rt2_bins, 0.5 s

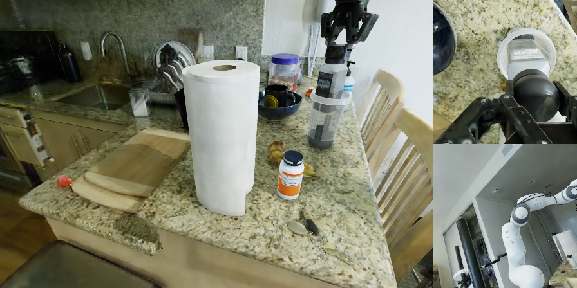R 571 -69 261, 0 11 -99, -98 19 2, 48. Camera 238 571 395, 69 -50 -52, -60 -80 -3

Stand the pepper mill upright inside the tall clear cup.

0 128 128 93 127 127 128 232
